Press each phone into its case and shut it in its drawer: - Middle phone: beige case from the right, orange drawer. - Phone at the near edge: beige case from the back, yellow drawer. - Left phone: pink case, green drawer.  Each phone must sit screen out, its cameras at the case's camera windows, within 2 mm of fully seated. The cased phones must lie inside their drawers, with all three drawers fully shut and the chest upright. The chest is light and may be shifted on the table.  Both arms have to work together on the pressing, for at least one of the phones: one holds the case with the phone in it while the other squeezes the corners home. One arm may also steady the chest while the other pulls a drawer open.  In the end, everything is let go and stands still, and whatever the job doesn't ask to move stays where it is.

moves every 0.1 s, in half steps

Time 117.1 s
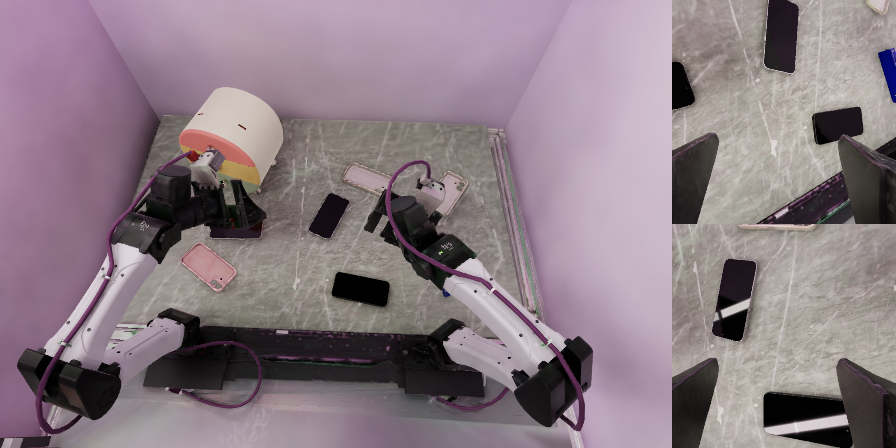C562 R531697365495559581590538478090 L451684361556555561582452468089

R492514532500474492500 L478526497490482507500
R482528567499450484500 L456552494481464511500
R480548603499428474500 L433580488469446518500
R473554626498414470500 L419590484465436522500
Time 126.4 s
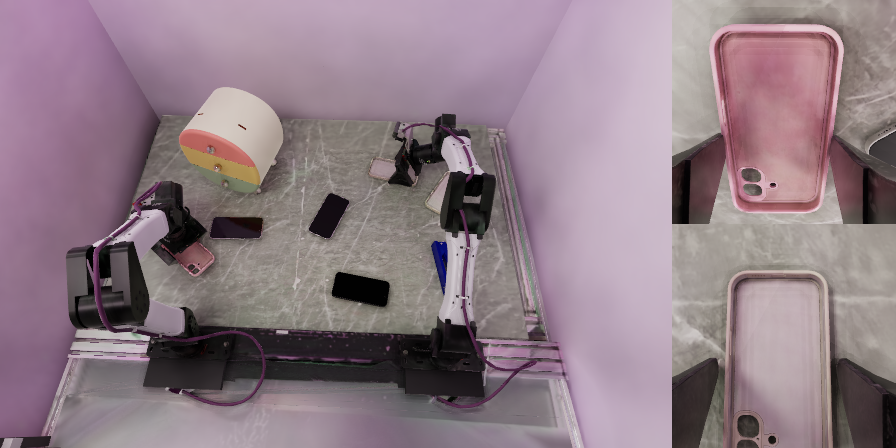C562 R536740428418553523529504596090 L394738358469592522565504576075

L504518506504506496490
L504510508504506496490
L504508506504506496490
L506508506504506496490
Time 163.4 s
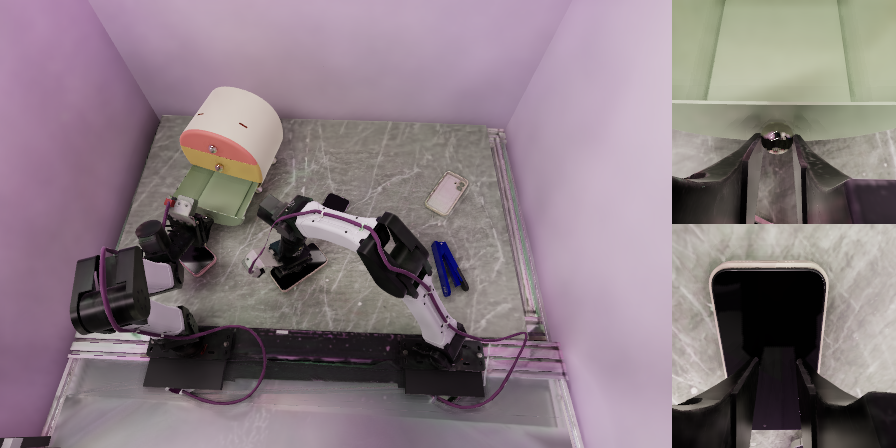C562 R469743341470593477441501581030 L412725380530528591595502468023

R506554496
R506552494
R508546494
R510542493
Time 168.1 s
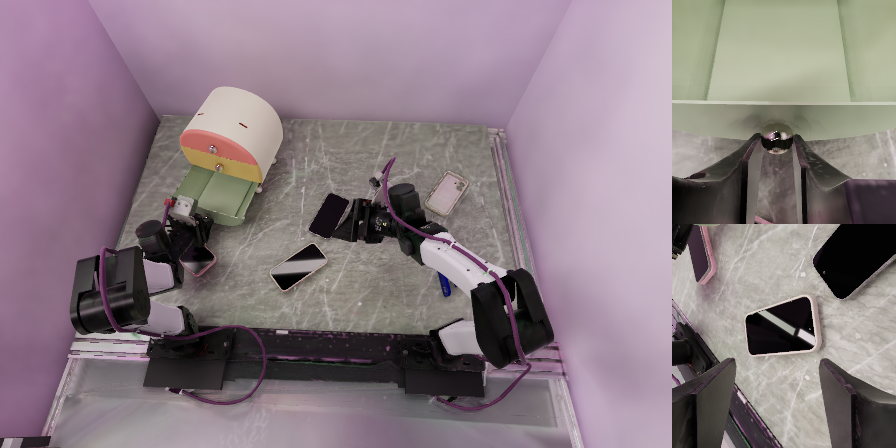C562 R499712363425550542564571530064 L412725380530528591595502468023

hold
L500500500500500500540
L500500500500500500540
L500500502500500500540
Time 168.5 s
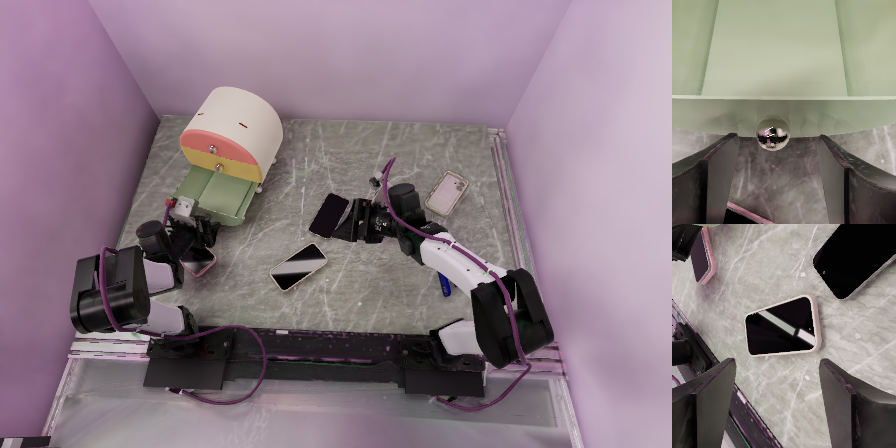C562 R499712363425550542564571530064 L412726380531530590595501468061

L496494504504498500531
L494490506506498502527
L494488506506498502518
L494486508506498502500
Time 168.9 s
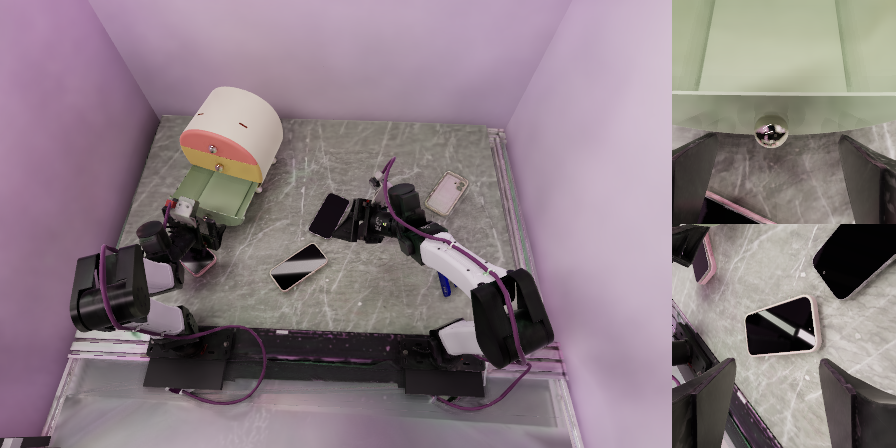C562 R499712363425550542564571530064 L412727380531530590595500467089

L494486506506498502500
L496488506
L496490506
L487492479502492500500
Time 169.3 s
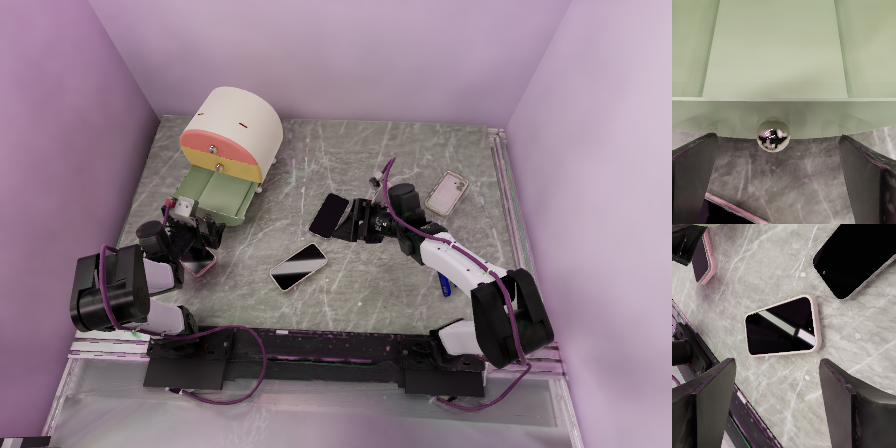C562 R499712363425550542564571530064 L412725380531529591595501468089

L479496451498488500500
L469498450496462498500
L464504462492438496500
L469520478484424495500
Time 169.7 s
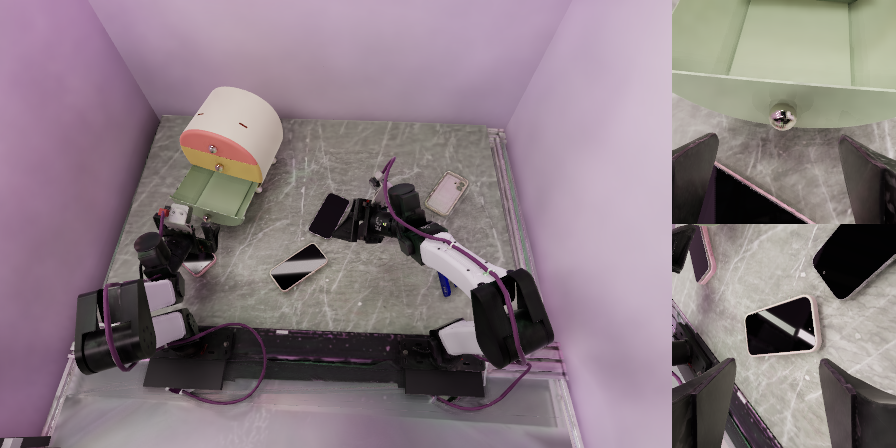C562 R499712363425550542564571530064 L409721375520524595598504479089

L467532482480416493500
L453534481480406495500
L443536475480398495500
L438530463482394499500
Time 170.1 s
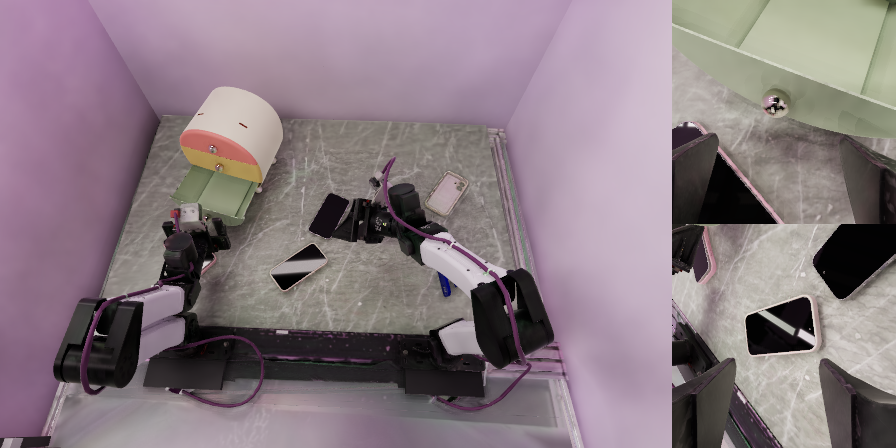C562 R499712363425550542564571530064 L411725372489532594599499512089

L436520459484392501500
L441506445488400505500
L444502429490408507500
L445508409490418509500
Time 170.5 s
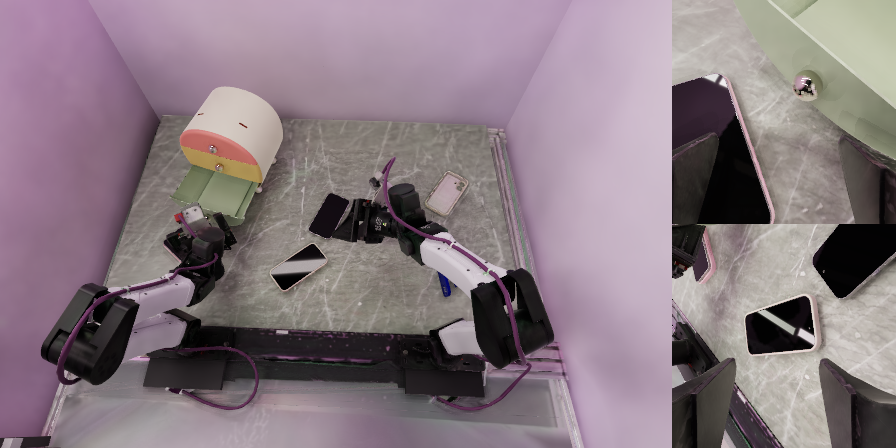C562 R499713363425550542564571530064 L408726367456538582588498548089

L444506397491422511500
L455500406493434510500
L463492418493446512500
L462492436493462516500
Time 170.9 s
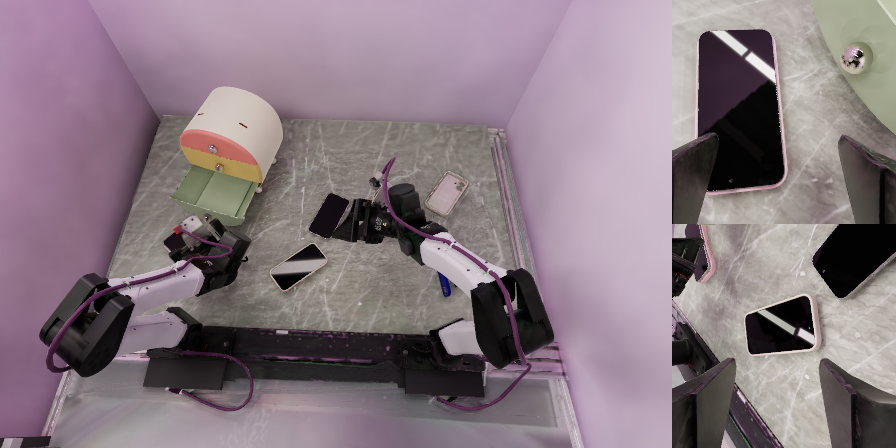C562 R499713363425550542564571530064 L408728357439543567573496569089

L459490452495474520500
L458486466497482520500
L467480480497490520500
L473478487497494520500
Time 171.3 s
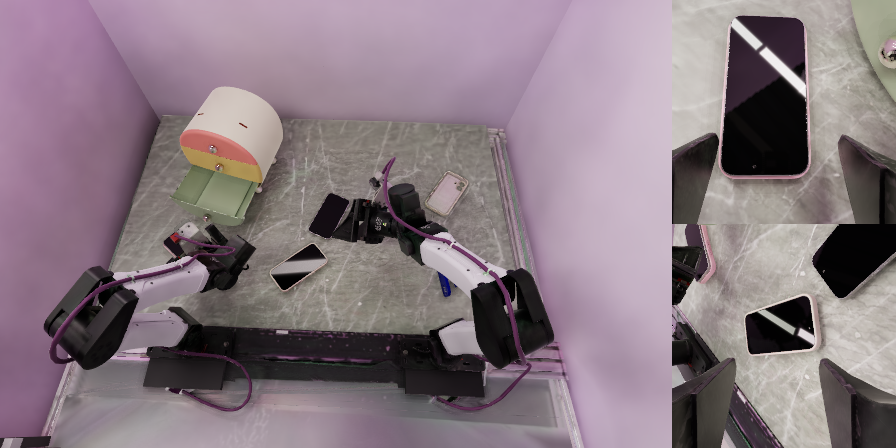C562 R499713363425550542564571530064 L406729352434544561567498574089

L477478491499496520500
L482478495499496518500
L484484495499498516500
L488492495497498512500
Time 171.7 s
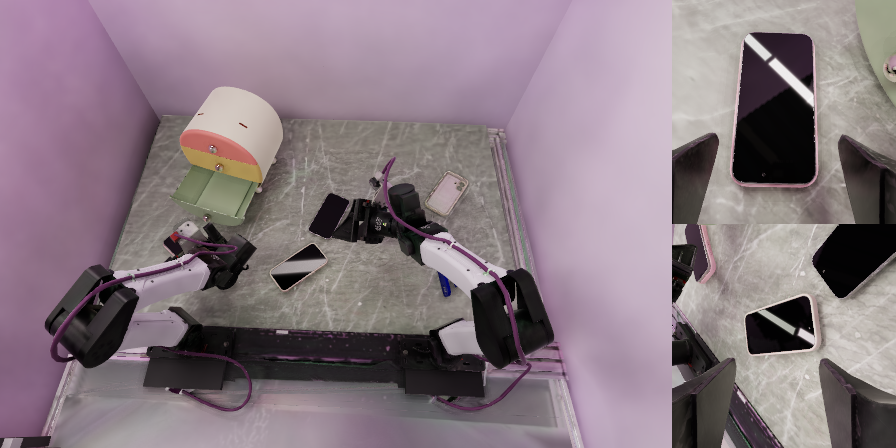C562 R499713363425550542564571530064 L404726352430539560566501576089

L492498494498500506500
L498500496
hold
hold
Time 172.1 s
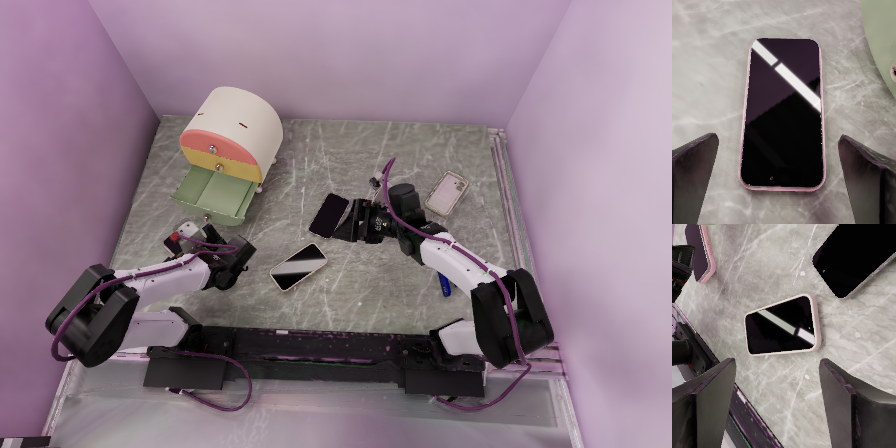C562 R499713363425550542564571530064 L403726351429538559565504576089

hold
hold
L500514506
L501524512502502496500
L497534512
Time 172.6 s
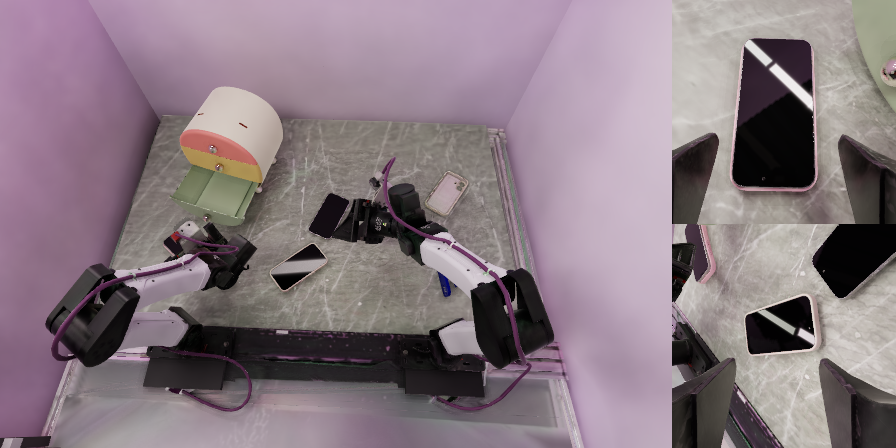C562 R499713363425550542564571530064 L404726353430537561566501575089

L490546507
L490538501494502502500
L494526500494502500500
L500524502
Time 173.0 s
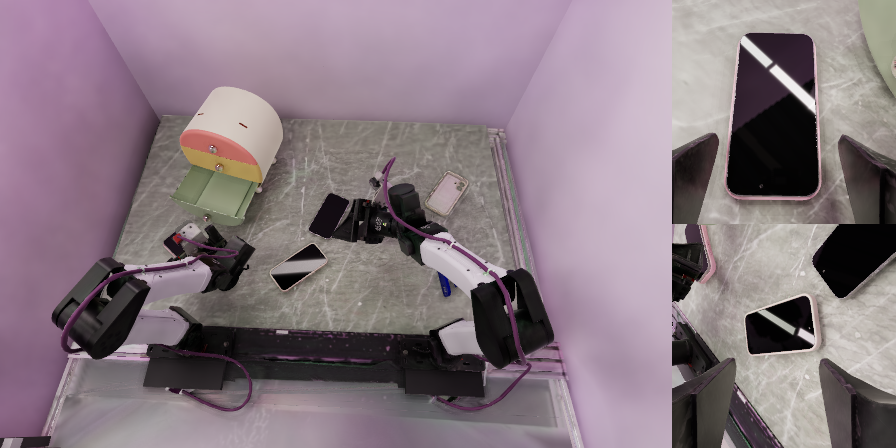C562 R499713363425550542564571530064 L403730353430537561566501575089

L498530500498502498500
L496540494494500498500
L491544490492500500500
L494534492494500500500
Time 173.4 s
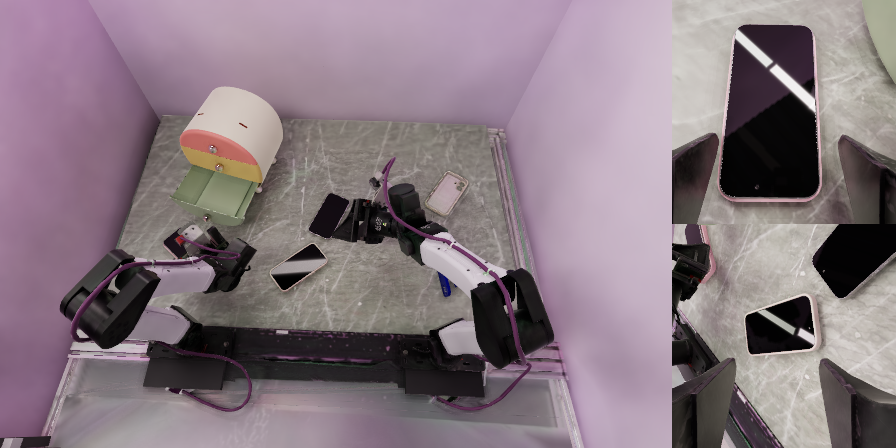C562 R499713363425550542564571530064 L403733354430537561566502575089

L496524494
L496516494
L496514494
L494514492
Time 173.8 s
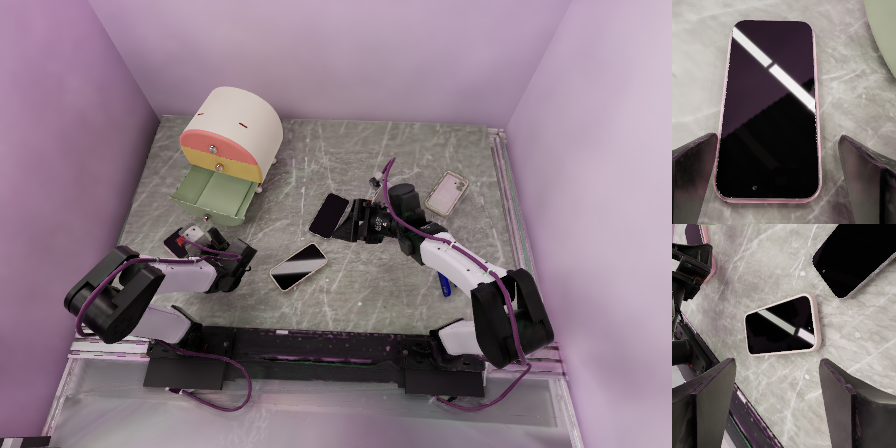C562 R499713363425550542564571530064 L403734354430537561566502575089

L494514492
L494512492
L496510494
L500506496
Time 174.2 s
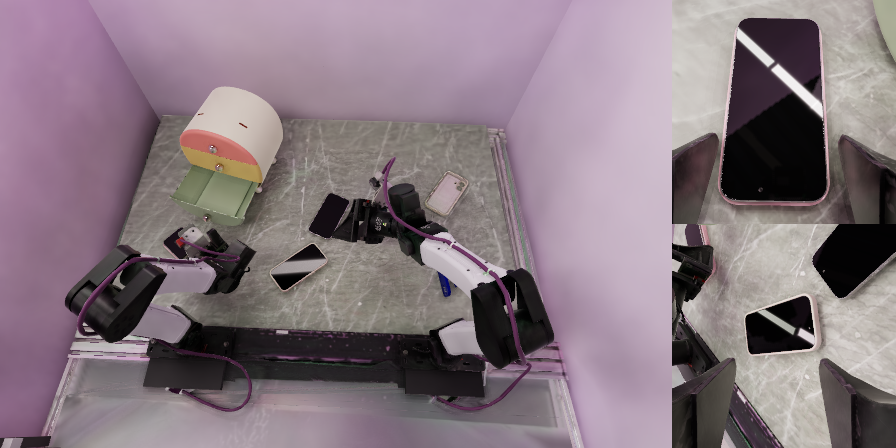C562 R499713363425550542564571530064 L402735353430537561566503575089

L502506498
L502504498
hold
hold
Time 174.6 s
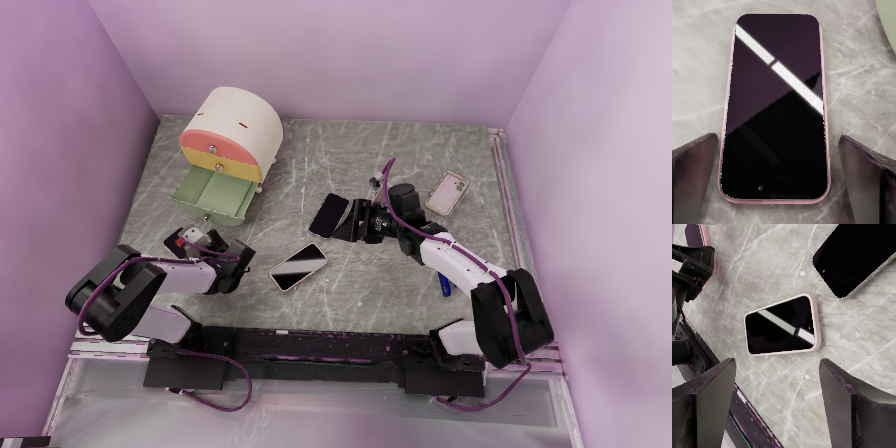C562 R499713363425550542564571530064 L402736353430538561566503575089

hold
hold
R472490498491500521500 L498500498500500500468
R442480497482502541500 L498500500500500500468
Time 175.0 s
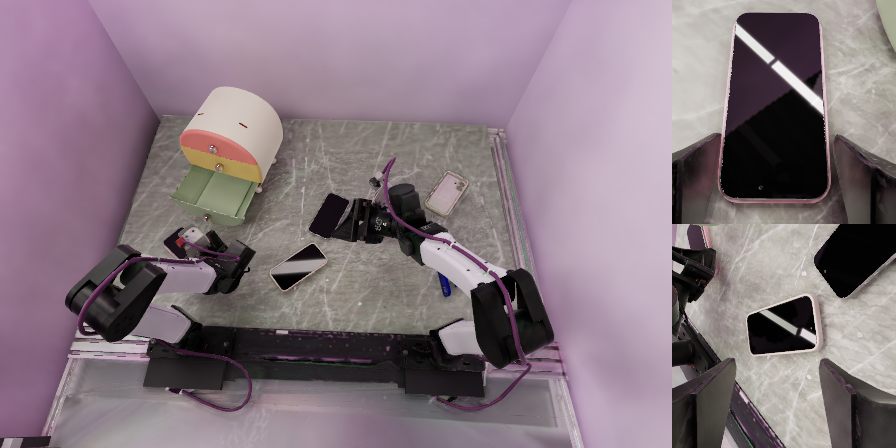C562 R498712363424549542562573528064 L402736353430538560566503575078

R418478494475502557500 L500500500500500500476
R403480493472500566500 L500498500500500500483
R399472493472502570500 L500498500500500500483
R402458497476504571500 L500498500500500500483
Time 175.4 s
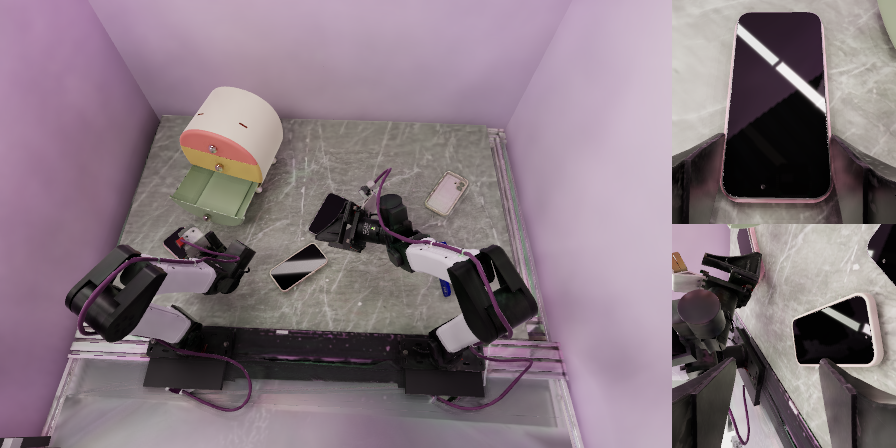C562 R485714360414536536542590512064 L402736353430538560567504575075

R404448501480504573500 L498468496498500500490
R410444503482506573500 L496438492494500502490
R422448504484506565500 L507404484494516504490
R434450504485508559500 L521376481498530506490
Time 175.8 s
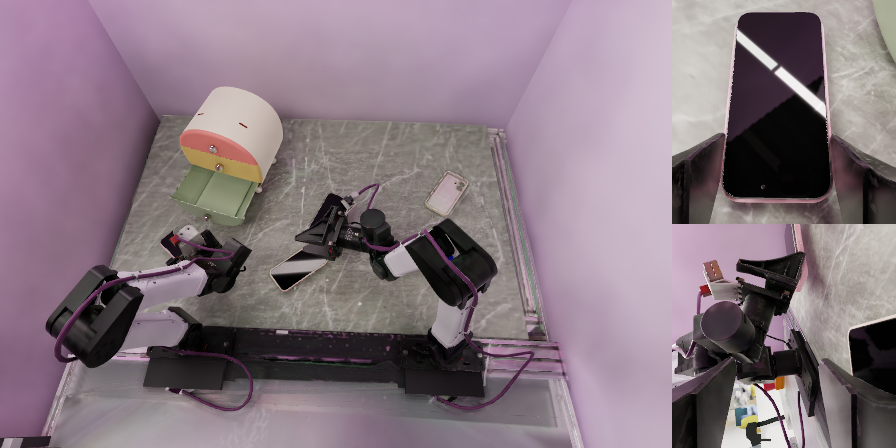C562 R471713358407517532516599496064 L403729351433541562569503573075

R458454508494508542500 L540368468498554508490
R477460513502508528500 L554370455495572512490
R491462519507508518500 L566392458495582514490
R495468518509508514500 L572412468495584514490
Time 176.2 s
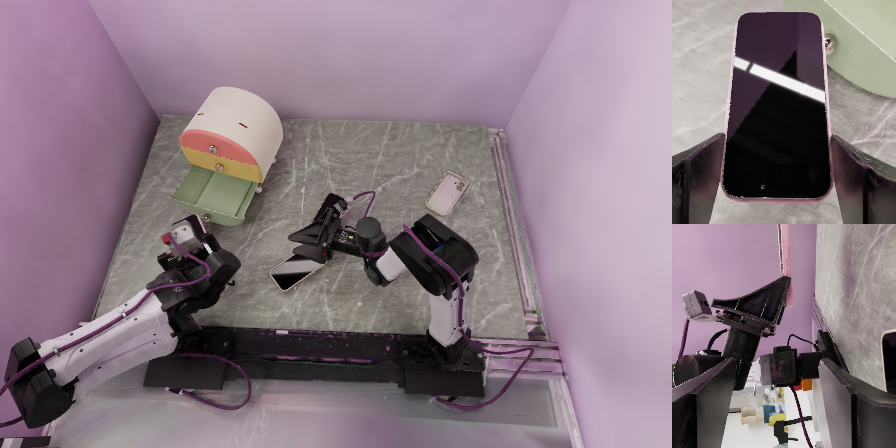C562 R468710357406508532505600492064 L413711347461539584590497543075

R495478520509508510500 L579442482497586514490
R497482518506508508500 L588458493499588512490
R497486518506508506500 L600464501502592508490
R497490518506506506500 L612470506506596504490
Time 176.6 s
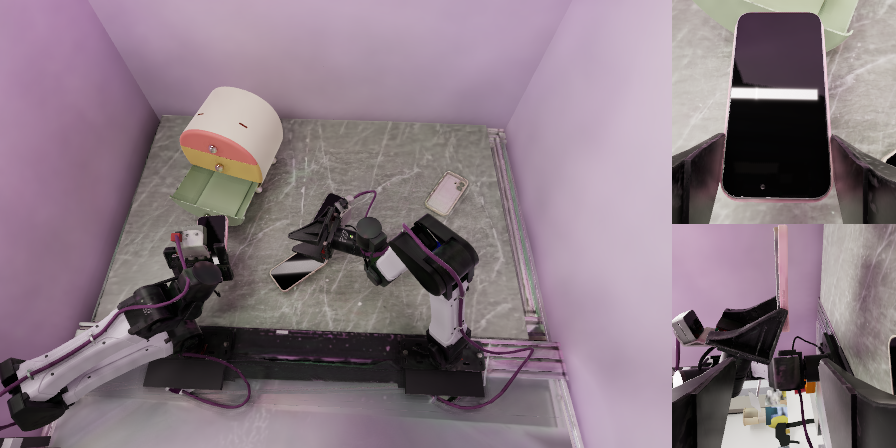C562 R468708357406506533503600493064 L422707345492540591600502508075

R497490516506506504500 L620476505506600500490
R497494512504504502500 L626470505510604493490
R496494506 L613464510511588489490
R498496502 L601458511515576487490
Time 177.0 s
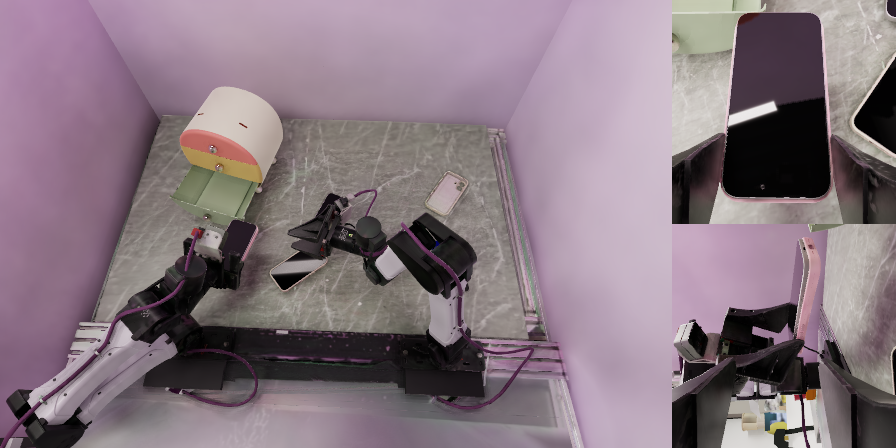C562 R468707359407504536502600495064 L434711346525547585595504470075

L581450510517554485490
L563448511519536485490
L549446513519524485490
L539446516519516485490
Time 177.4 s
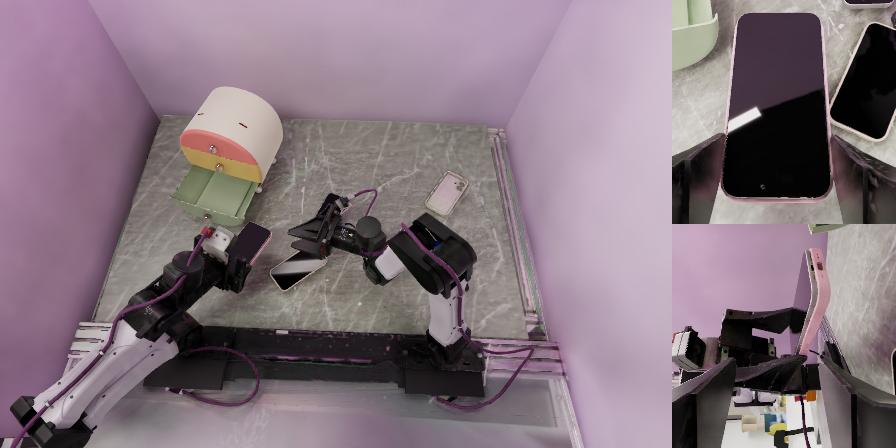C562 R468707359407503536502600495064 L440711345540548578588504452075

L533448516519510485490
L531448518519508483490
L527448519519506483490
L523454517517504485490
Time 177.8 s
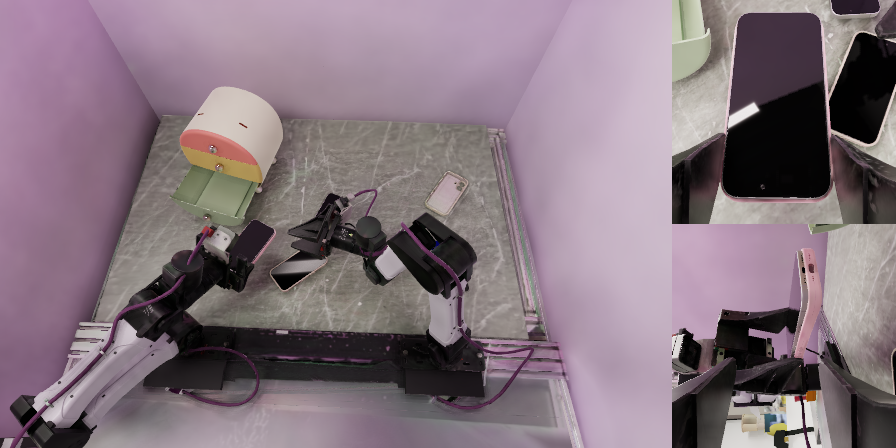C562 R468707359407503536502600495064 L442710346544545578587503450075

L517462513513502489490
L511470509510500491490
L504478506506500496490
L500486504
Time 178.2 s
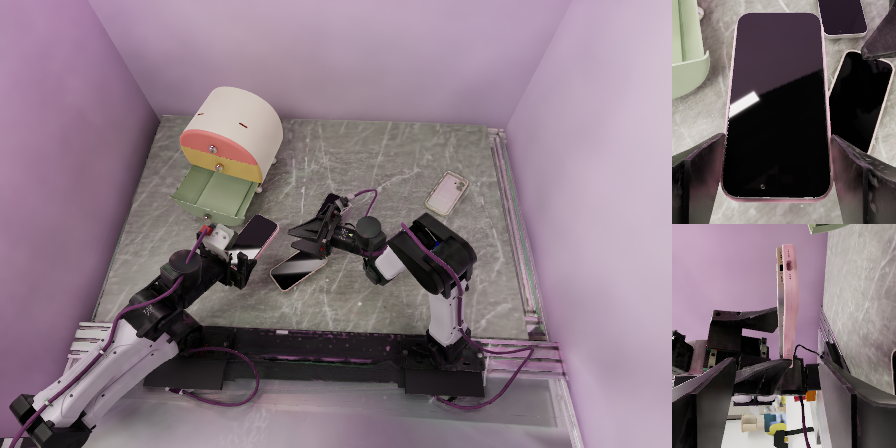C562 R468707359407503536502600495064 L444706347547539579586502449075

L498490502
L500490502
L498492502
L498492500
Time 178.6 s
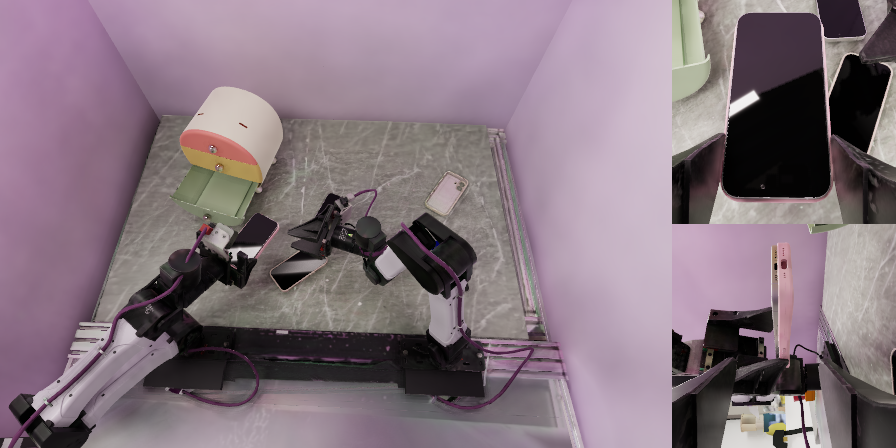C562 R468707359407504536502600495064 L445705347547539580586502449075

hold
hold
hold
hold
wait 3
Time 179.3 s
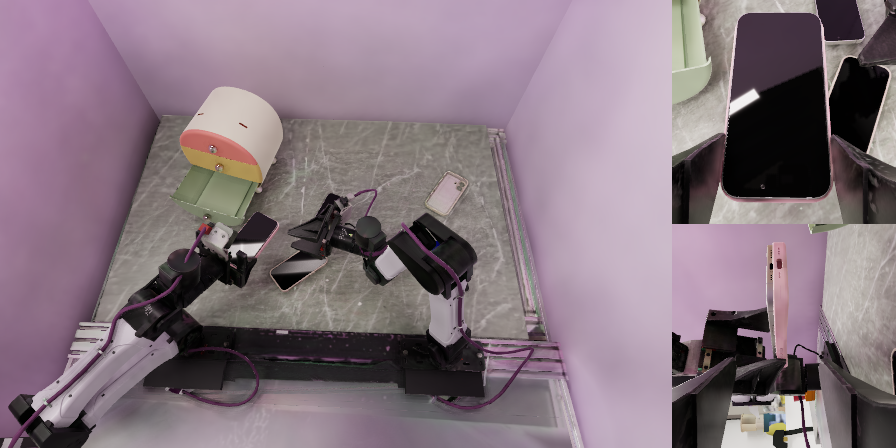C562 R468707359407504536502600495064 L445704347547538580586502449075

L498504498
L500504498
L500504500
hold
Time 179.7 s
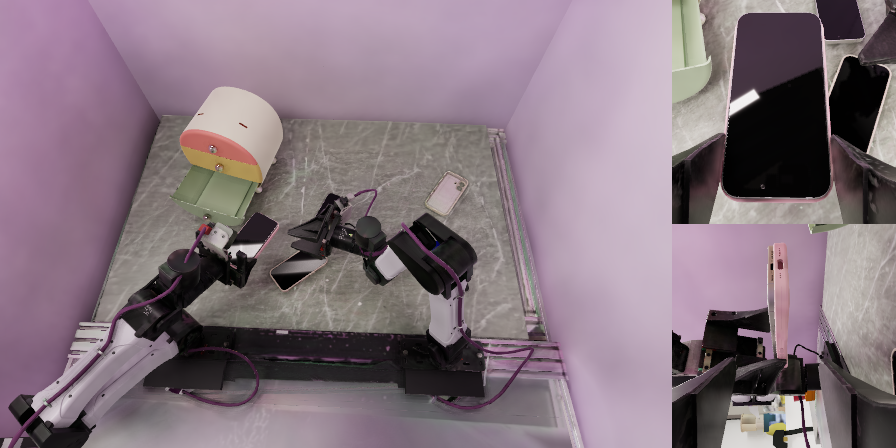C562 R468707359407504536502600495064 L444704347547538580586502449075

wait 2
R487504511
R475508521
R461510526
R455522526
R455536524492502494500
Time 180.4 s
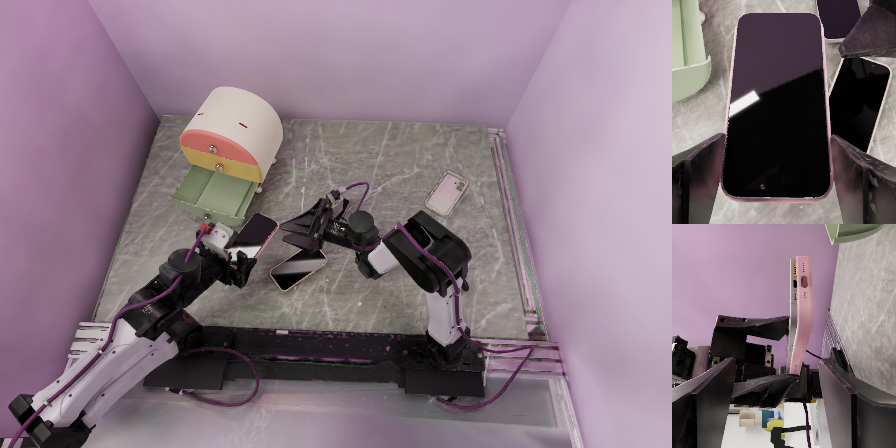C562 R462704362406500534499600499064 L445705347547539580586502449075

R455538524492504494500
R457534526492506494500
R457530528494506494500
R473530523492506494500
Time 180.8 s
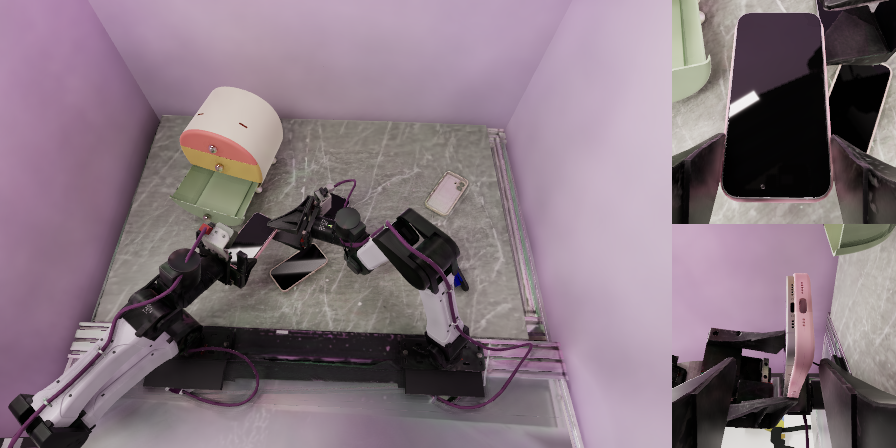C562 R455704364406500533499600499064 L445705347547539580586502449075

R485532519492506494500
R499536514492506494500
R501536512492506494500
R501534510494506494500
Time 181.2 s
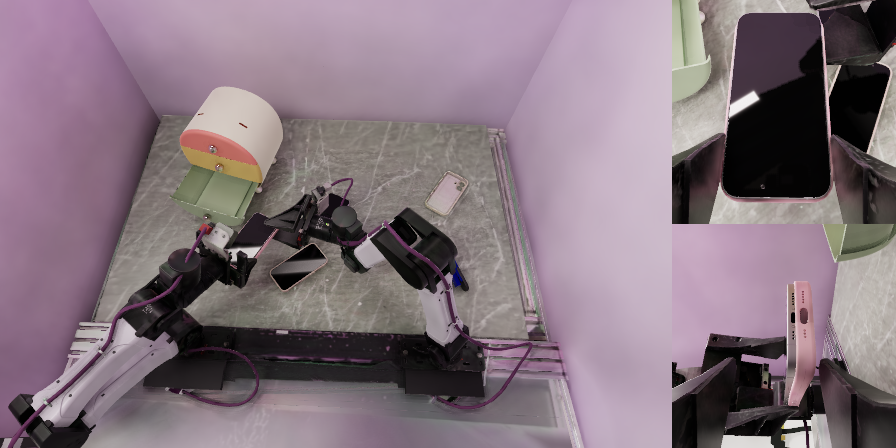C562 R453704365406500534499600498064 L445705347547539580586502449075

R501532510494504494500
R501528510494504496500
R500518506
R500504504
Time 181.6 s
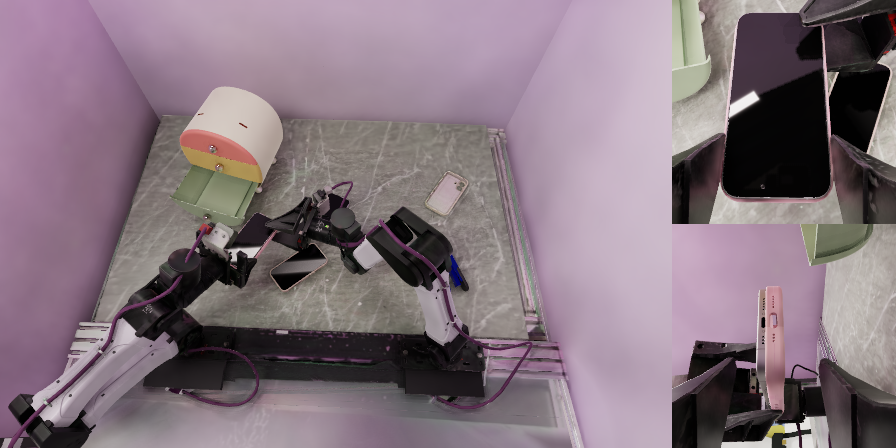C562 R454709365406504535502600495064 L445705347547539580586502449075

R500494504
R500492502
R500492500
R500492500
R500494500
R500494500
R500494500
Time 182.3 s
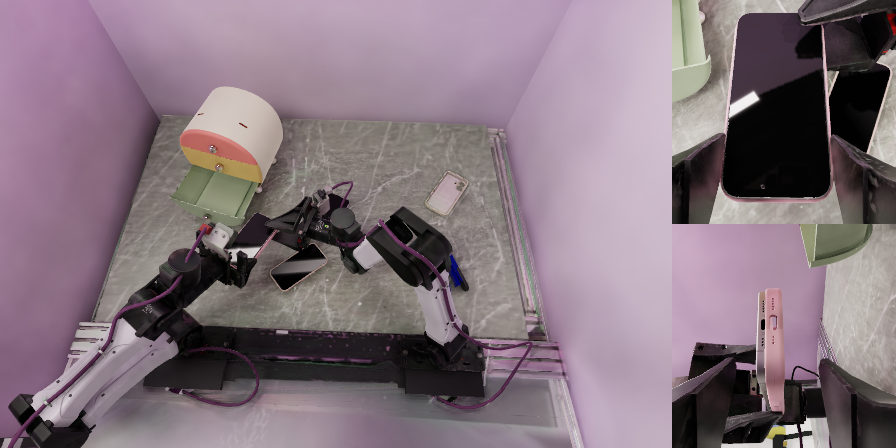C562 R454709366407504535502600495064 L445705347547539580586502449075

R500494500
R500496500
R500496498
R500496498
R500496498
R500496500
hold
R500496498
hold
R500498498502500500460
R502498500500500500460
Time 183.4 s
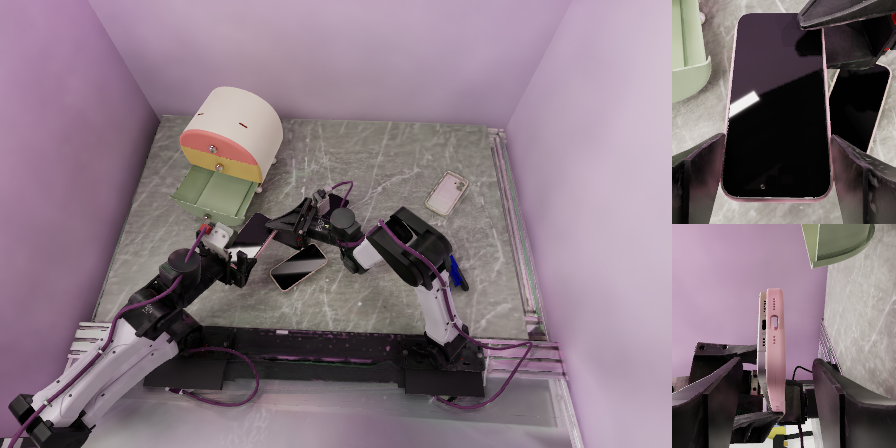C562 R453709366407503535501600495054 L445704347547539580586502449075

R502498500500500500460
R502498500500500500474
R500498498500500500478
R500502498500500498489
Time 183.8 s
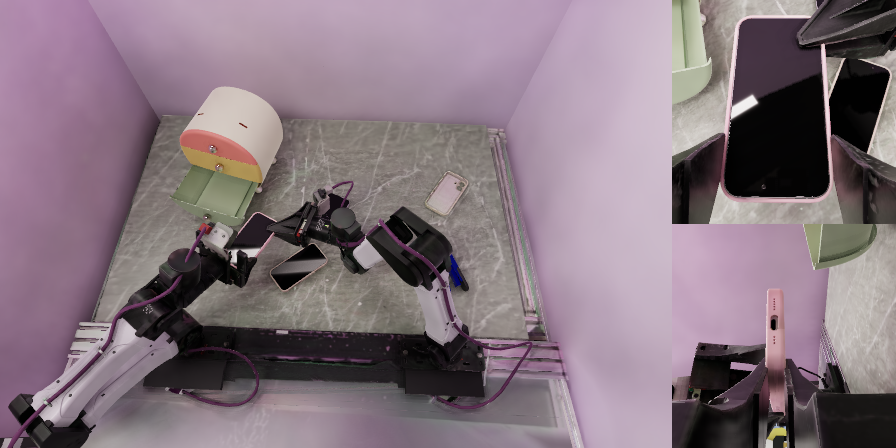C562 R454708366407503536501600495011 L445704347547538580586502449075

R500502498500498498489 L498504498
R500502498500498498490 L498504498
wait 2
L500504498
L500504498
L498502498
L498502498
hold
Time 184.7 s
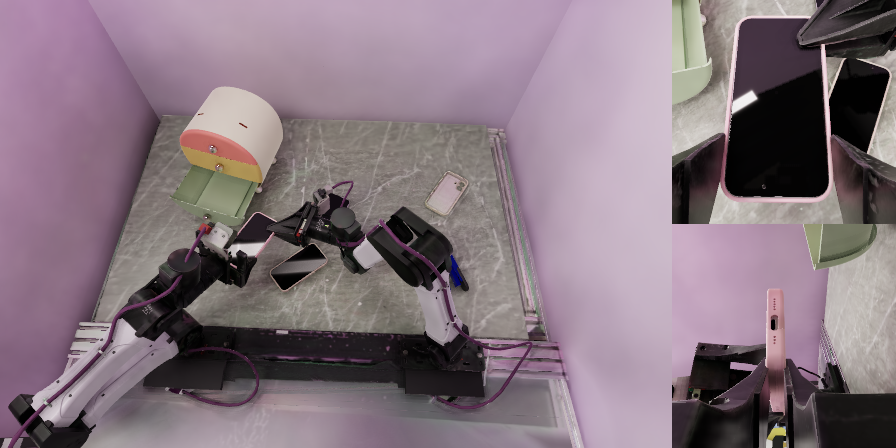C562 R454708366407503536501600496011 L445704347547538580586502449075

L500504498
L498504498
L498504498
L498504500
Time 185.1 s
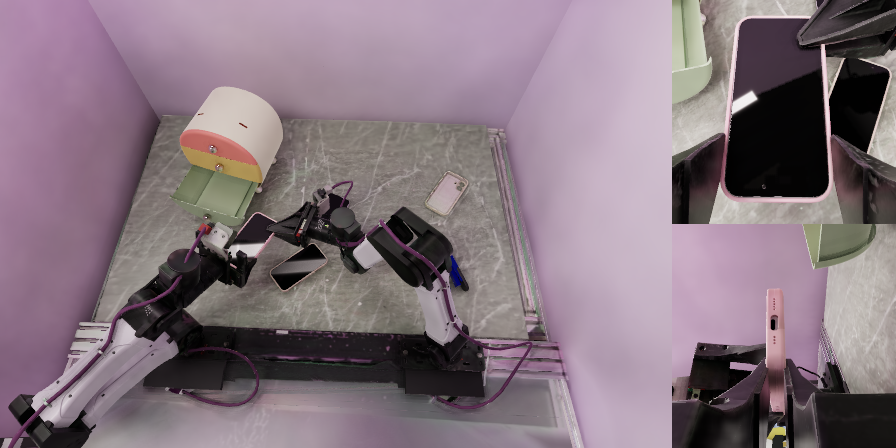C562 R453708366407503536502600495011 L444704347547538580586502449075

hold
hold
R500500500500500500528
R500500500500500500528
R500500500500500500525
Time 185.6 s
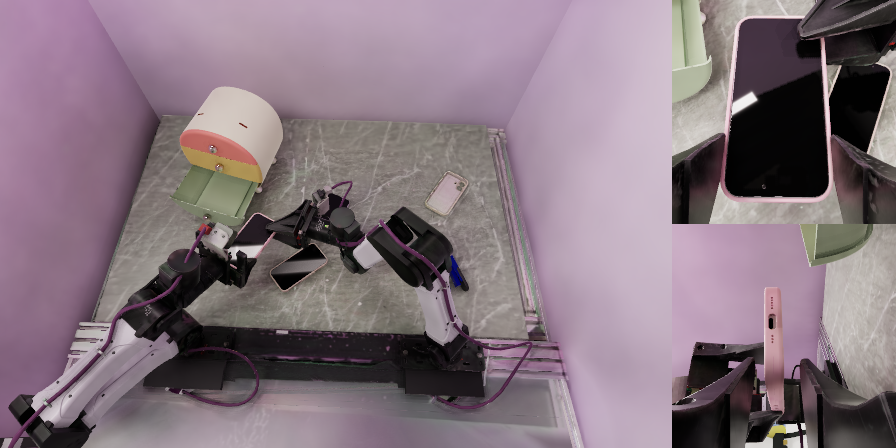C562 R453709365406504535502600494036 L444704347547538580586502449075

hold
R502496502
R502496502
R502496502
R486496501
R472496500
R458498498
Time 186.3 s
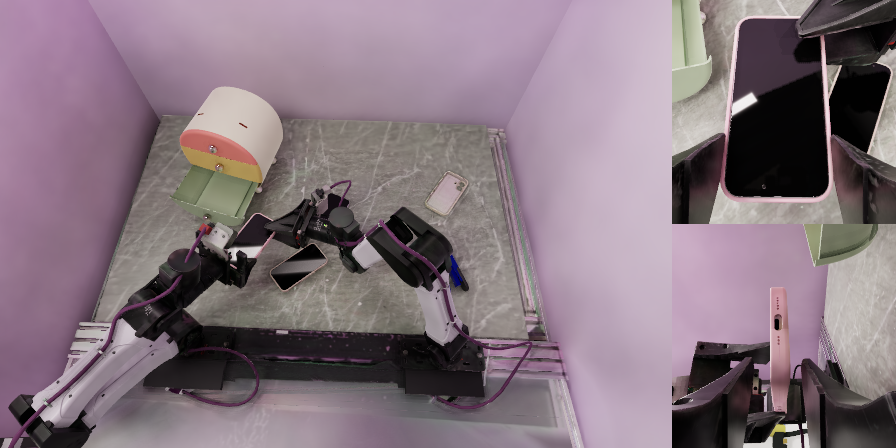C562 R452707365406503534501600496037 L444705347547539580586502449075

R450502499
R450516499496504498500
R452526501496506496500
R466526504494506496500
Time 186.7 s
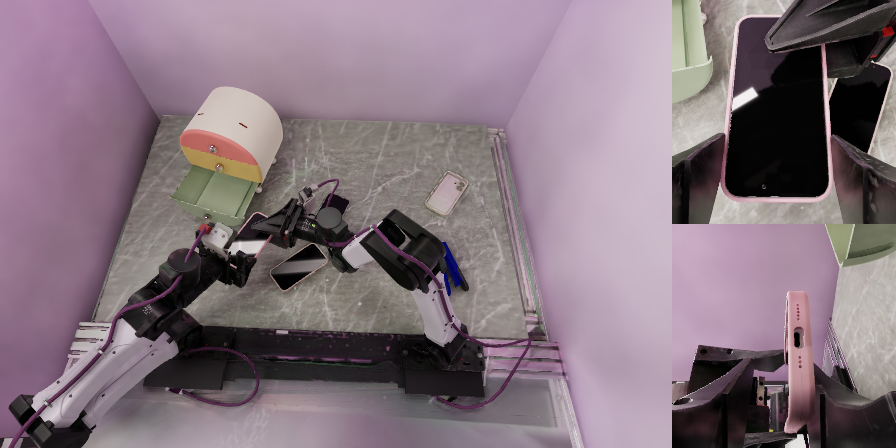C562 R444705363406500533500600498038 L444704347546538580586502449075

R480528507494506496500
R493528510494506494500
R497528512494506496500
R497528512494506496500
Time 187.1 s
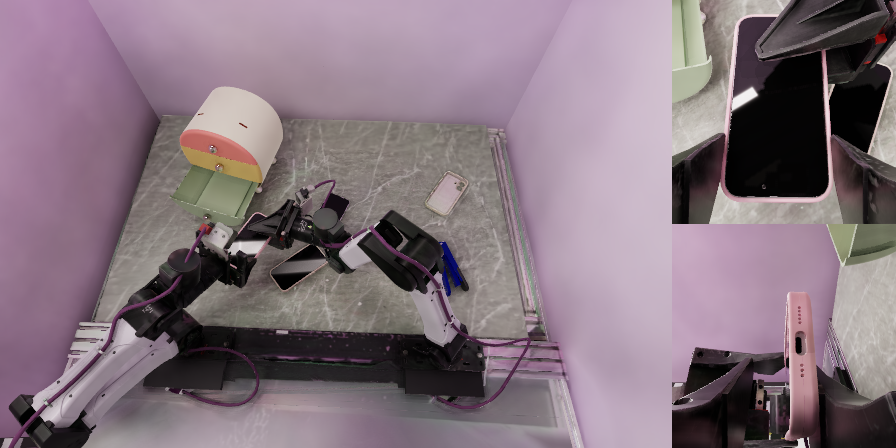C562 R443705363406501533500600498038 L444705347547538580586502449075

R497526510494506496500
R499524510494504496500
R498516504
R498506502
